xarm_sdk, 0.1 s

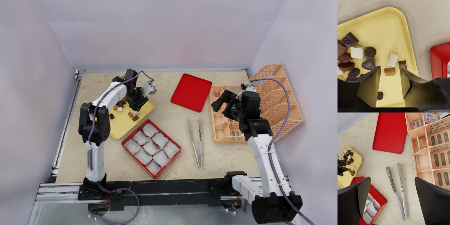R 308 -261 249, 82 11 -56, -17 -89 -42, 87. L 436 152 66, 17 -32 -93, -89 -47 -1, 40. Camera -144 10 979, 51 -3 -86, -3 -100 2
right.set_servo_cartesian([308.4, -261.1, 248.5, -143.0, -45.2, -38.9])
right.set_gripper_position(850)
left.set_servo_cartesian([436.2, 152.3, 65.7, -179.5, -21.2, -62.4])
left.set_gripper_position(390)

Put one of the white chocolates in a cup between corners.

right.set_servo_cartesian([309.1, -261.4, 251.4, -142.6, -45.6, -39.3])
left.set_servo_cartesian([434.5, 148.5, 62.7, -179.5, -20.9, -63.8])
left.set_gripper_position(381)
